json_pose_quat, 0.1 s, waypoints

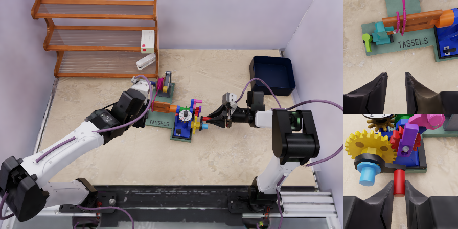R 318 -151 76, 15 97 -18, 99 -15 -1, 15. L 279 116 176, 70 -22 -68, -31 -95 -1, 27. Camera -154 12 966, 48 -1 -88, 0 -100 1
{"right": {"position": [0.318, -0.151, 0.076], "rotation": [0.421, -0.584, -0.498, -0.483], "gripper": 0.015}, "left": {"position": [0.279, 0.116, 0.176], "rotation": [0.059, 0.905, -0.144, 0.397], "gripper": 0.027}}

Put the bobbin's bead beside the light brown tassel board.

{"right": {"position": [0.315, -0.151, 0.065], "rotation": [0.417, -0.578, -0.500, -0.492], "gripper": 0.000}, "left": {"position": [0.279, 0.117, 0.175], "rotation": [0.057, 0.904, -0.146, 0.397]}}
